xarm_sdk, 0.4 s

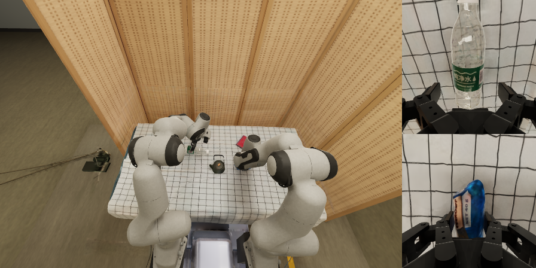R 475 -187 46, 0 -1 -100, -100 -5 0, 42. L 590 186 100, 1 27 -96, -100 5 0, 85. Camera -127 75 1153, 62 4 -79, 7 -100 0
right.set_servo_cartesian([475.2, -186.7, 46.3, 179.9, -0.3, -87.1])
right.set_gripper_position(422)
left.set_servo_cartesian([590.4, 185.6, 99.5, -179.9, 15.4, -92.9])
left.set_gripper_position(850)

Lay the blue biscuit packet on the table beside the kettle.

right.set_servo_cartesian([476.0, -186.6, 26.7, 179.9, -0.1, -87.1])
left.set_servo_cartesian([592.0, 185.9, 50.6, -180.0, 15.4, -93.0])
left.set_gripper_position(847)
